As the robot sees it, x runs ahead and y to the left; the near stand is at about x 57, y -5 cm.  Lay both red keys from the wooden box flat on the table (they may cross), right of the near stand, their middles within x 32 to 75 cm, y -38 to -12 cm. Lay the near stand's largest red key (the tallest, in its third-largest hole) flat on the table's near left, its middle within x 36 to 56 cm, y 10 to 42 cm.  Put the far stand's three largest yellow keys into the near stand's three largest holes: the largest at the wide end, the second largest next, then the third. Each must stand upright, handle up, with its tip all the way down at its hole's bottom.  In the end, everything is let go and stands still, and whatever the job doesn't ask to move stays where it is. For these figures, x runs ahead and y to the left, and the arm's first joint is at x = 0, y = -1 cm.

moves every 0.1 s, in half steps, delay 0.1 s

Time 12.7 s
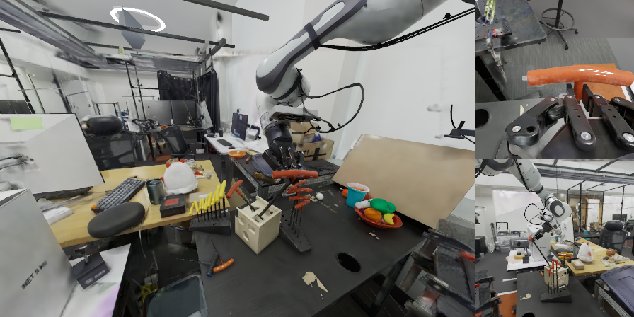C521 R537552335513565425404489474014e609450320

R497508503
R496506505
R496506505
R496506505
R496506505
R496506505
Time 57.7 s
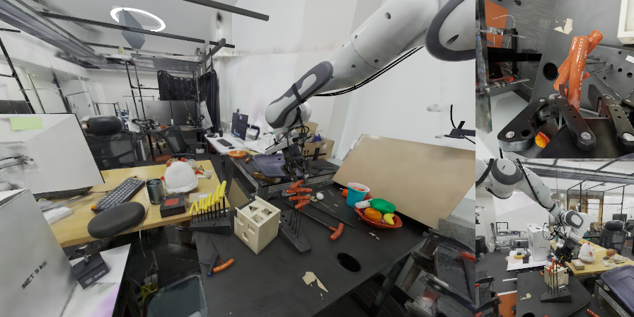C521 R568582384526582449444556561035e601468326

hold
hold
R501504503
R501504503
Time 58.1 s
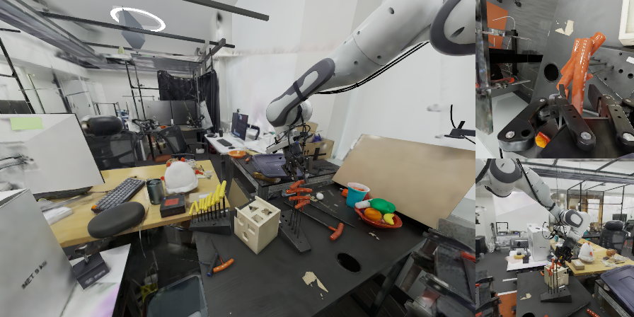C521 R568581383525582448444556561035e601467326

R501502503
R501502504
R501502504
R501502504
R501502504
R501502504
R501502504500498500466
R501502504500498500466
R501502504500498500469
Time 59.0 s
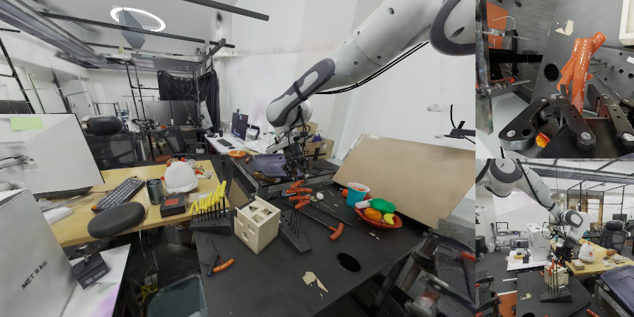C521 R568581383525582448444556561027e601467326

R501502504500498500478
R501502503500498500484
R499502502500500500484
R499502502501500498484
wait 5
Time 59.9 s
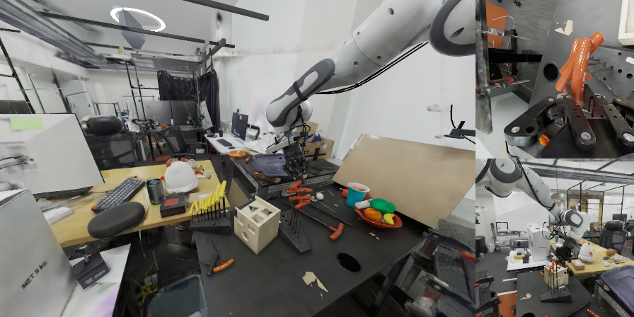C521 R568581383525582449443555561017e601467326

hold
hold
hold
hold
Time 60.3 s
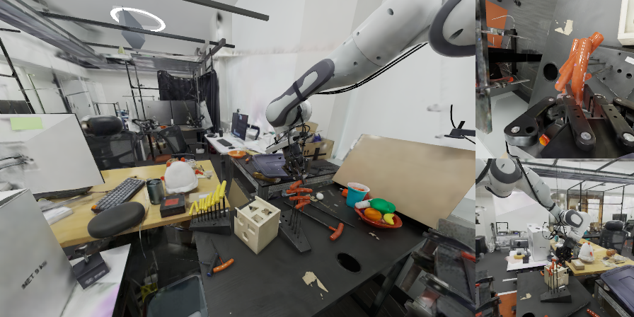C521 R568581383525582449443555561017e601467326

R503484499
R505468497
R505452497
R505436497
R506422496
R508414494
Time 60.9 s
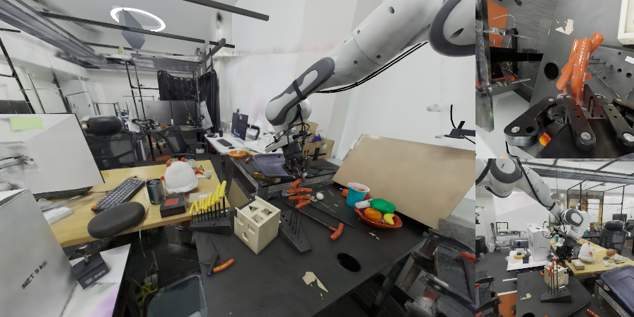C521 R567579384526582449443556561017e601467326

R509428492
R509444492
R508462490
R509472486
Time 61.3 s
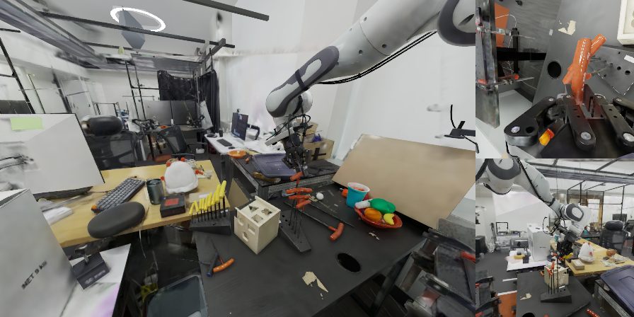C521 R567572385526582450443555561017e602464325

R509476486
R509476486
R508478488
R506480489
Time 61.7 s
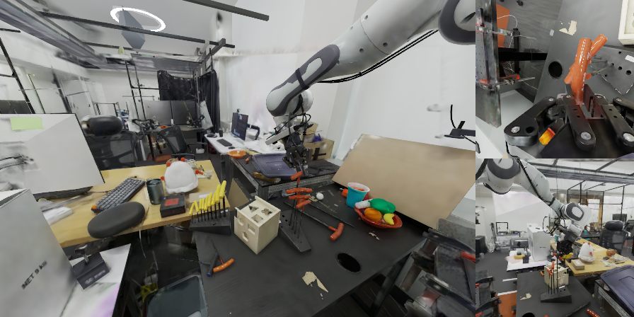C521 R568571384526582449444556561017e603463325

R503486491
R503494492
R502502494
R501506498
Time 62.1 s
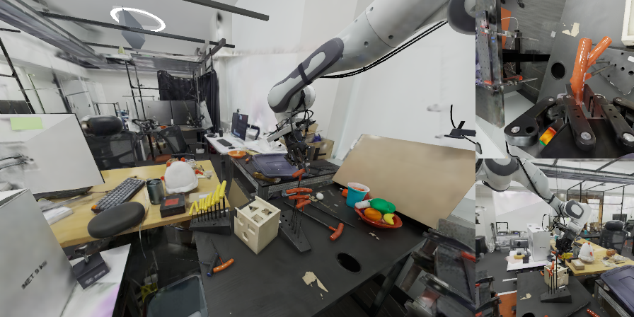C521 R568568383525582448444556561017e603461323

R499506504
R498506506
R497504508
R497504508
R497504508
R496504507
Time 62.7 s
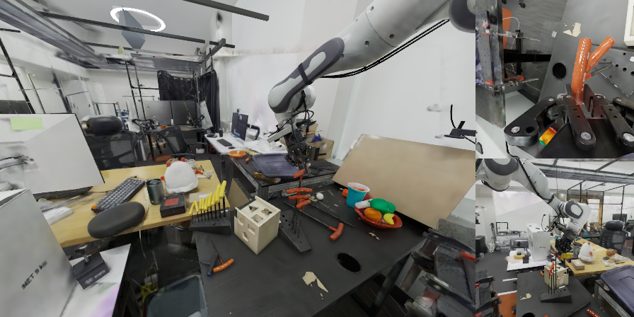C521 R569569382526582448444556561017e603460323

R496504505
R499504504
R499504504
R499504502
R499502502
R497492503513498511490
R497480503526500522490
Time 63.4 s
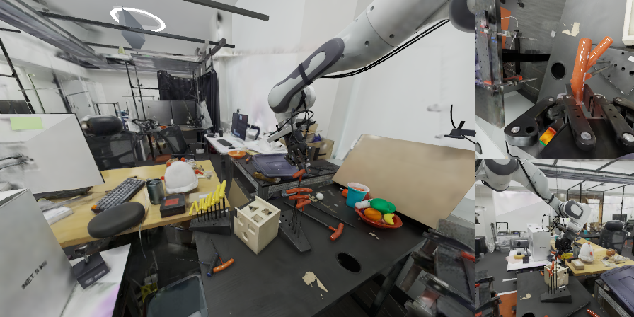C521 R568569383525583450444555562017e604459322

R501466496535500529490
R507446479537500534490
R511436468538500536490
R513434460538498536490
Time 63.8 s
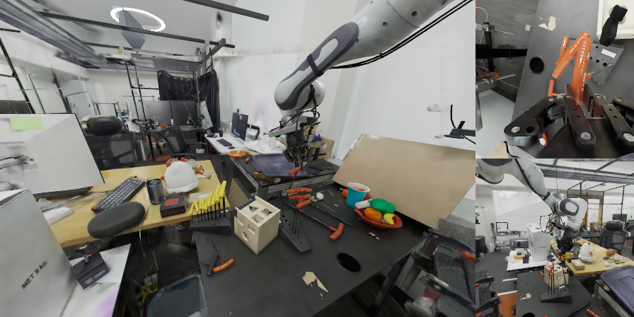C521 R566568389515593467438535571017e607450316

R517440455538498538490
R518446453538496538490
R517454443533488539490
R515462431531480540490
